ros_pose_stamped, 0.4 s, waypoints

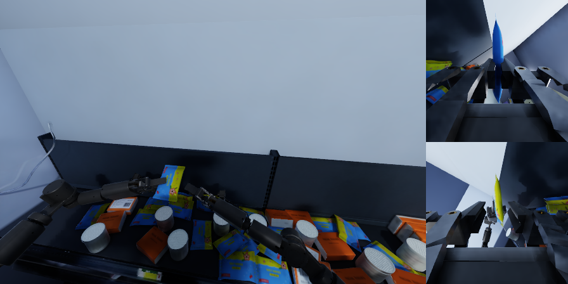R 494 71 271, 53 84 12, 45 -16 -88, 39. L 536 184 271, 11 -98 16, -54 8 84, 7. Base. Camera 107 -1 653, 90 -1 -44, 0 -100 1
right_pose: {position: {x: 0.4938, y: 0.0712, z: 0.2711}, orientation: {x: -0.664, y: 0.027, z: -0.371, w: 0.649}}
right_gripper: {position: 0.0392}
left_pose: {position: {x: 0.5364, y: 0.1838, z: 0.2709}, orientation: {x: 0.632, y: -0.141, z: 0.251, w: 0.720}}
left_gripper: {position: 0.0074}
base: {forward: 0.0000, left: 0.0000, turn_left: 0.000}

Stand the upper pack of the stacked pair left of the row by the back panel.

right_pose: {position: {x: 0.5028, y: 0.0821, z: 0.2727}, orientation: {x: -0.663, y: 0.029, z: -0.372, w: 0.649}}
right_gripper: {position: 0.0410}
left_pose: {position: {x: 0.5331, y: 0.1695, z: 0.2725}, orientation: {x: 0.608, y: -0.085, z: 0.236, w: 0.753}}
left_gripper: {position: 0.0019}
